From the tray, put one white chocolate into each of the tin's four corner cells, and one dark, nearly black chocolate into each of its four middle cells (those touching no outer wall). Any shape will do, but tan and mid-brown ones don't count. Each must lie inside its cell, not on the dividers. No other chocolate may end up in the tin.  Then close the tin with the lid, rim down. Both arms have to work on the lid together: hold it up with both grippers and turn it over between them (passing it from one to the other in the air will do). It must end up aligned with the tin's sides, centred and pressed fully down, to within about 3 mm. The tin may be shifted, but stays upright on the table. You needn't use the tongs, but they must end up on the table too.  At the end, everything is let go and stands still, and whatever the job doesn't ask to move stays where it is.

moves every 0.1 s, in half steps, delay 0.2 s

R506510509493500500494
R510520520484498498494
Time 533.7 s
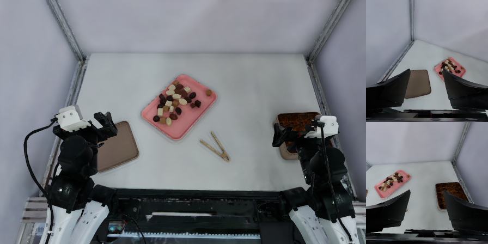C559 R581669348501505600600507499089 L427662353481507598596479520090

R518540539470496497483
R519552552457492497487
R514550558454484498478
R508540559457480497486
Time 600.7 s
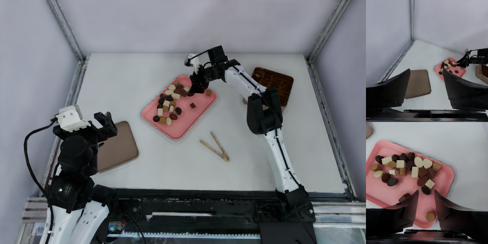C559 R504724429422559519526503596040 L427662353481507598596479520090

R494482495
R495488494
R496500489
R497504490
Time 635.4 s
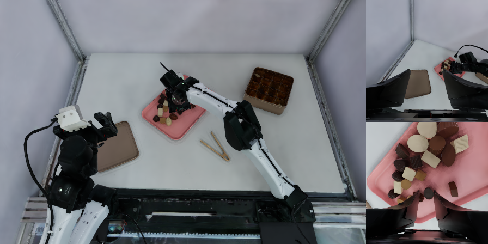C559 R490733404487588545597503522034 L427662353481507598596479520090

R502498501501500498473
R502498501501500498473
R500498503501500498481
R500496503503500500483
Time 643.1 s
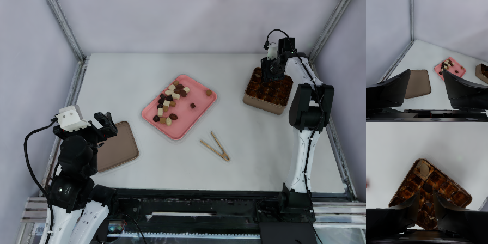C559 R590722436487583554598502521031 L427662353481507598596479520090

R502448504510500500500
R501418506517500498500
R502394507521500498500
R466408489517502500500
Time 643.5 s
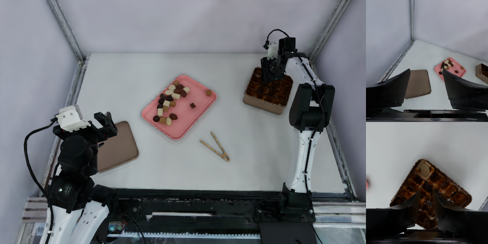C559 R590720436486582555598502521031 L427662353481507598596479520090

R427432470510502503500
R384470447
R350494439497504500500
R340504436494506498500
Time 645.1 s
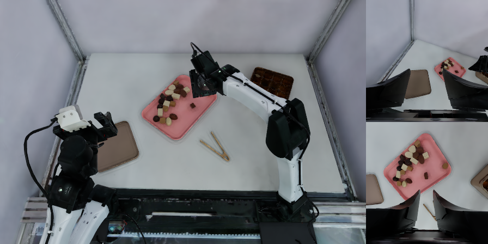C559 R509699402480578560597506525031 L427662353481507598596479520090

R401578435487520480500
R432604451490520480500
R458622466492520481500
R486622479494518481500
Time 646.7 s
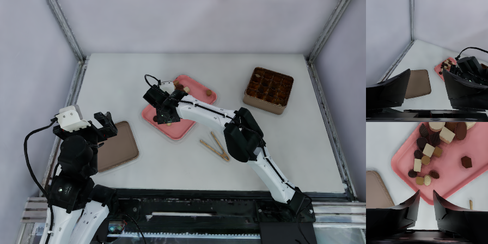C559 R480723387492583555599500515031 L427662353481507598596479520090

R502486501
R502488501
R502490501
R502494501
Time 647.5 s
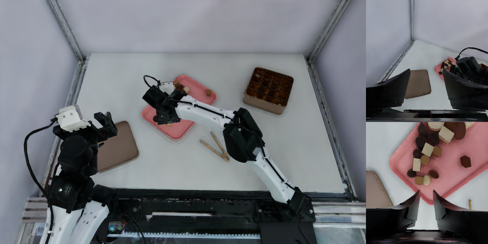C559 R481723387493583555599499515031 L427662353481507598596479520090

R497496500
R498496499
R498496499
R498496499
R498496499
R498496499
R503500500502500501511
R504504501503500500511
R507510500
R509514502506500499494
R506518502504502501493
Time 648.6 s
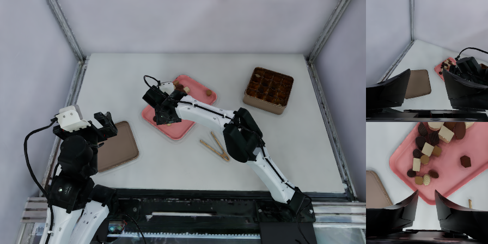C559 R481723386493583555599498515041 L427662353481507598596479520090

R502520504506500502494
R500524507506502502500
R500532507506500502500
R500528507
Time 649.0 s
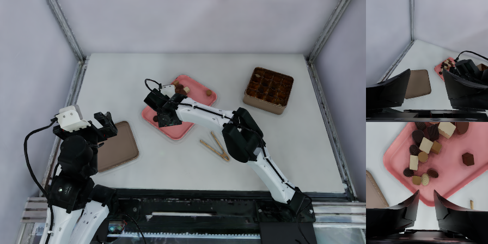C559 R482727386494584554599498515035 L427662353481507598596479520090

R500528507
R500520507
R500514507
R502512504
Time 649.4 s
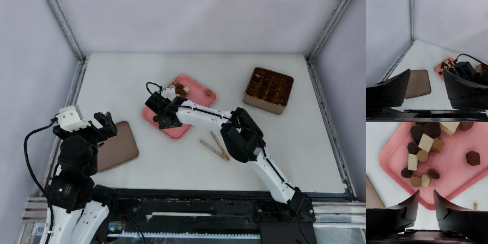C559 R482730386493583555599499515035 L427662353481507598596479520090

R503514502
R504514508504502495500
R502514517505502494500
R501514526506504492500
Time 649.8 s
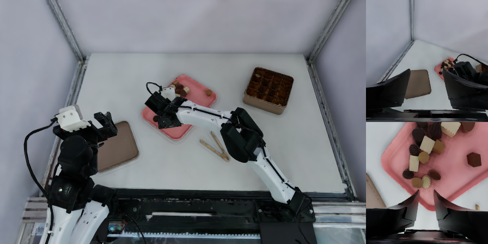C559 R481730386492583556599500515035 L427662353481507598596479520090

R496514532508504493500
R499522527506502489500
R510534520502502487500
R515538514499502484500
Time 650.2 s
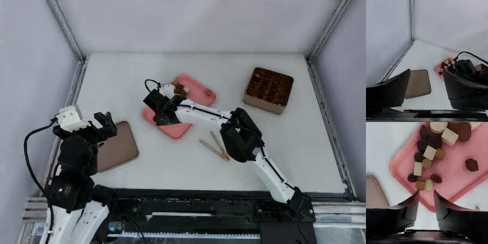C559 R479727389491580559599501514035 L427662353481507598596479520090

R517536510498502486500
R517532508498502489500
R518530506498502489500
R516530505498502489500
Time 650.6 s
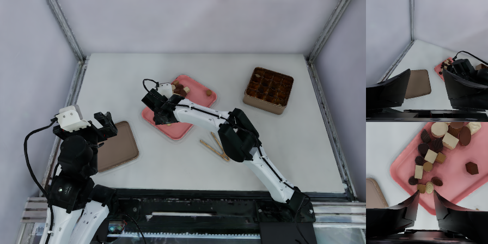C559 R478728391492579560599499514035 L427662353481507598596479520090

R516530505498502489500
R515528504497502490500
R514526501496502492500
R516526499496502492500
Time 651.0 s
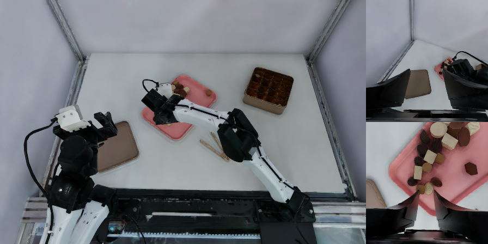C559 R478728392493579561599498514035 L427662353481507598596479520090

R515524496496502492500
R515524496495500494500
R515524494495500494500
R515524494495500494500
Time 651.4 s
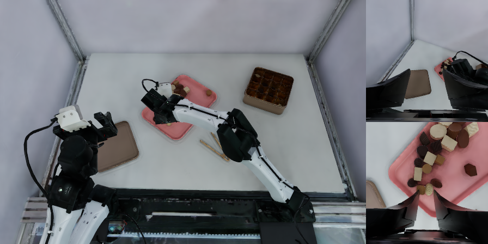C559 R478729392494579561599498513035 L427662353481507598596479520090

R515504494495500494500
R515484494495500494500
R516470482486480495500
R516456469478458496500
R509454459472444501500
R506452449468438503500
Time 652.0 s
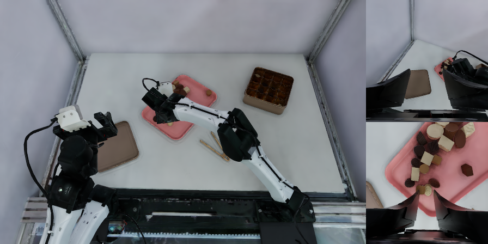C559 R480728393495580560599495515035 L427662353481507598596479520090

R491446458477452510500
R474434468488466516500
R467430475498478519500
R460422483503484522500
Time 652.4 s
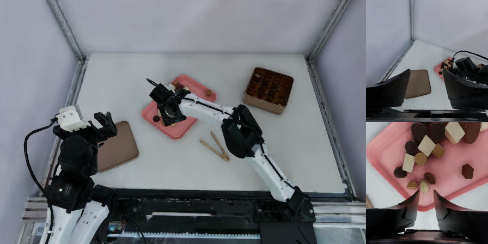C559 R486732389491589544593492536035 L427662353481507598596479520090

R460420490506488522500
R458418493507492523500
R461418498509494524500
R467430500508496519500
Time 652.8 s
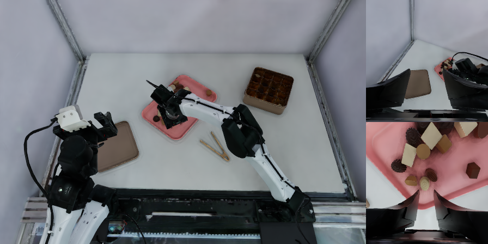C559 R487732387489591540591493541035 L427662353481507598596479520090

R474452501506498515500
R483480500504498508500
R490502500
R496508502
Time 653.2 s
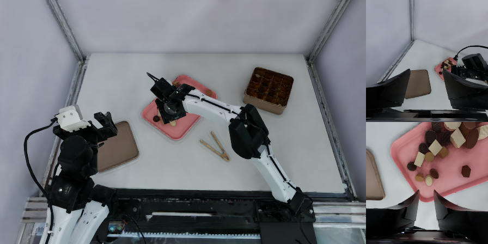C559 R483722387480588543590500543035 L427662353481507598596479520090

R500510503
R503510502
R503510502
R504510501
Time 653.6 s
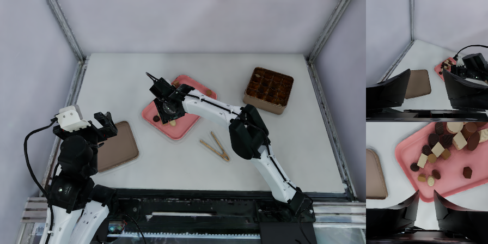C559 R482721386478587543590501544035 L427662353481507598596479520090

R504510501
R504510501
R504510501
R504510501
R504510501
R504510501
R504510501
R504510501
R503508500
R502508501
R502506501
R502506501
hold
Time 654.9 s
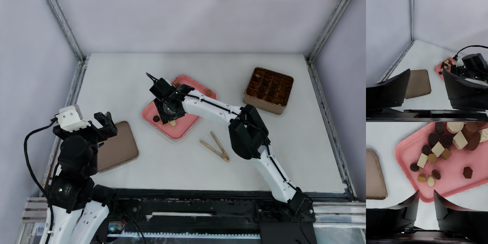C559 R482722386478588543590501544035 L427662353481507598596479520090

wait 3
R506500502504502498500
R509502504505502496500
R517506508508504493500
R520502510509504494500
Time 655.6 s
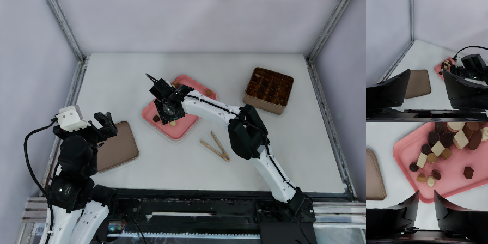C559 R482723386479588543590500543035 L427662353481507598596479520090

R517500510511504496500
R516498509511502496500
R506488509510502500500
R499482512510500503500
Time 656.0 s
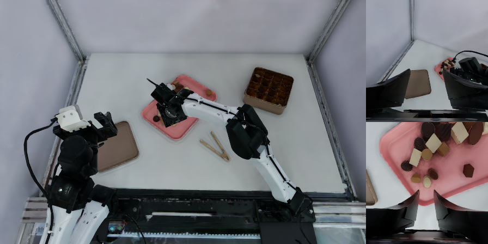C559 R486728386485588544591495541035 L427662353481507598596479520090

R497494510509500504500
R497506508506500505500
R497510508506498505500
R494508508506498505500
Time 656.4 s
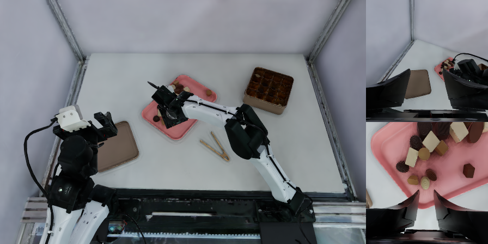C559 R486731387486588546591493541035 L427662353481507598596479520090

R494498508506498505500
R494494505
R499494504
R502494501
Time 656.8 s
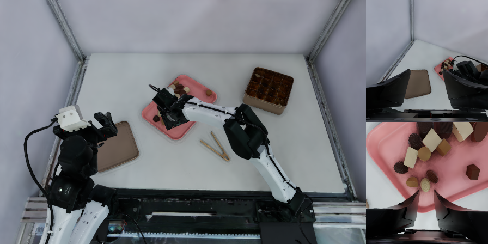C559 R486733387485587548591494541035 L427662353481507598596479520090

R500494507504500498500
R495494514
R494494518505500496500
R492494524506500495500
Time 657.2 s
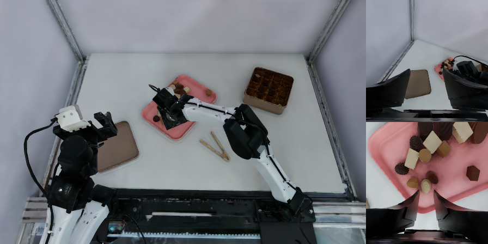C559 R486733388484586548591494540035 L427662353481507598596479520090

R495494516504500495500
R498494509
R503496502
R502496501
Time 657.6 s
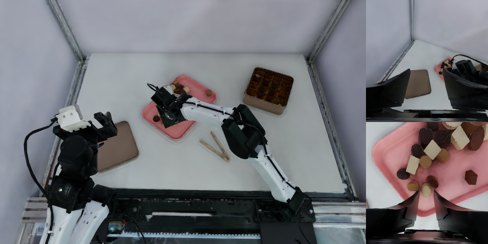C559 R484733390484585551591493540035 L427662353481507598596479520090

R503496502
R503496502
R503496500
R503496500
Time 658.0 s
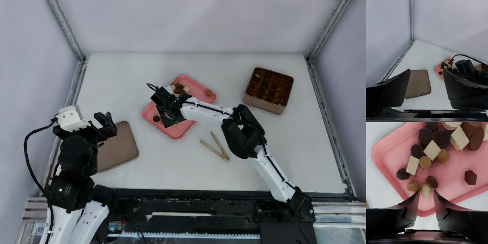C559 R484733391485585551591492540035 L427662353481507598596479520090

R500496500
R499496502
hold
hold
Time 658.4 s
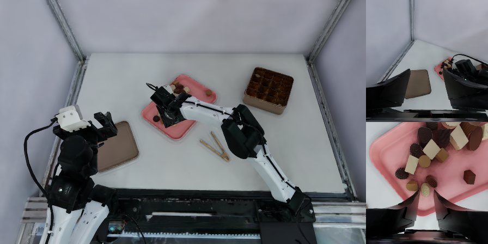C559 R485733390486585550591491540035 L427662353481507598596479520090

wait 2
R498500503
R497500508
R497500508
R498500503
R500500500500500500473
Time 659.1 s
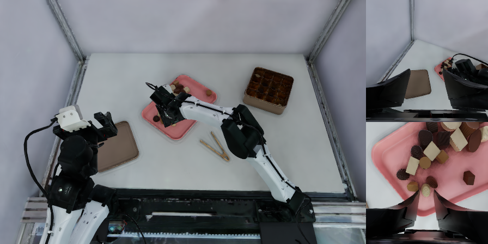C559 R484732391486585551591491540035 L427662353481507598596479520090

R500500500500500500473
R500500500500500500480
R500500500500500500484
R500500500500500500484
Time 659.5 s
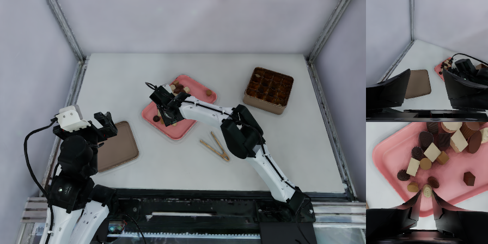C559 R484732391486585551591491540024 L427662353481507598596479520090

R500500500500500500484
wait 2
R500474500
R500448500
R500416500
R501394498
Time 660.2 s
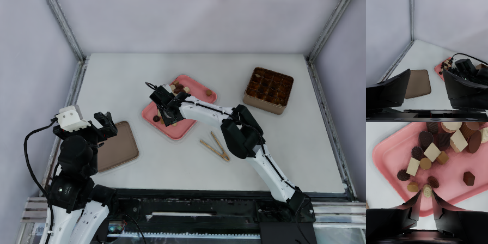C559 R484731391486585550591491540024 L427662353481507598596479520090

R534380505496500505490
R564374511493500510490
R613394520492502511490
R642394535494502518490
